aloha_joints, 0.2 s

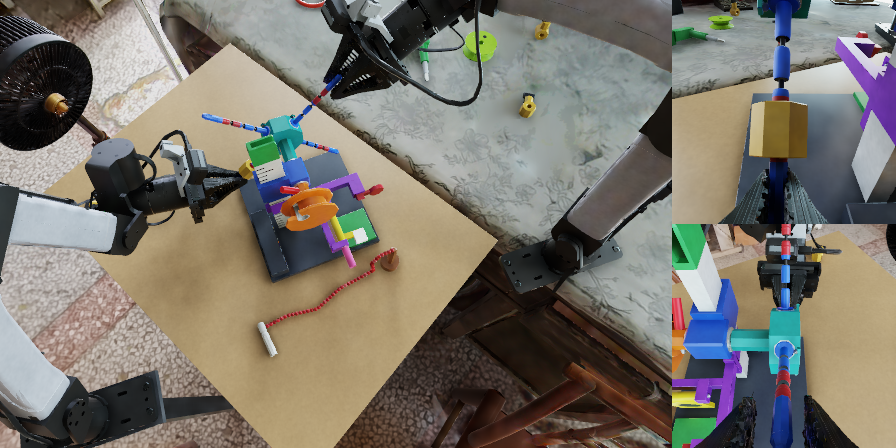R joints 27 96 83 -45 -51 -49, 292 -99 242, -5 84 -53, 100 4 -3, 26. L joints -28 116 42 51 59 20, 289 78 79, 1 -98 -19, -100 -1 1, 8. Camera -83 15 709, 36 -10 -93, -32 -95 -2
[-0.491, 2.025, 0.728, 0.890, 1.024, 0.349, 0.08, 0.475, 1.668, 1.457, -0.786, -0.885, -0.850, 0.27]

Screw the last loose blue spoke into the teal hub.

[-0.491, 2.025, 0.728, 0.887, 1.024, 0.349, 0.05, 0.476, 1.670, 1.477, -0.766, -0.905, -0.844, 0.28]
